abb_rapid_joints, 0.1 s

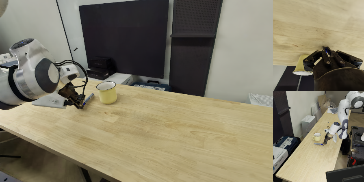R joints 33 45 -18 -139 -11 206 29, 513 130 21, 40 3 -92, -9 100 0, 17. Camera 87 -340 391, 81 33 -48, 34 -94 -7
MoveAbsJ [32.7,44.6,-17.8,-139.3,-11.0,206.1,28.6], vmax, fine, tool0;
g_MoveTo 17.0;

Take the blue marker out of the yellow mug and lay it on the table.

MoveAbsJ [32.4,44.2,-17.8,-139.5,-11.2,205.9,28.2], vmax, fine, tool0;
g_MoveTo 0.0;
